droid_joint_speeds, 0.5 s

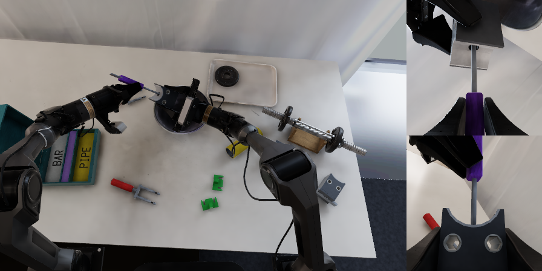R joints 19 134 -88 -52 -56 5, 467 98 165, 39 92 -3, 81 -33 49, 52. L joints 4 104 -59 76 -55 81, 460 181 211, 66 -70 -28, 35 61 -71, 16. Camera 17 0 867, 42 -3 -91, 4 -100 5

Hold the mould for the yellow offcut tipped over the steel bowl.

[0.00, 0.00, -0.01, 0.00, 0.00, 0.00, 0.89, -0.07, 0.03, 0.03, -0.09, 0.03, 0.08, 1.00]
